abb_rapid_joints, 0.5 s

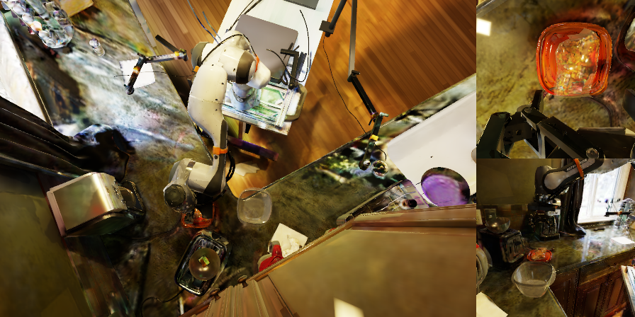R joints -15 15 16 -101 -4 119 73, 641 -2 171, 3 2 -100, 94 33 3, 85. Camera 650 207 1396, -21 -8 -97, -34 94 0
MoveAbsJ [-15.3,15.4,16.4,-101.2,-3.9,118.7,72.8], vmax, fine, tool0;
g_MoveTo 84.8;

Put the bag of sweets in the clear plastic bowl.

MoveAbsJ [-14.6,21.3,15.5,-92.8,-6.1,114.1,77.0], vmax, fine, tool0;
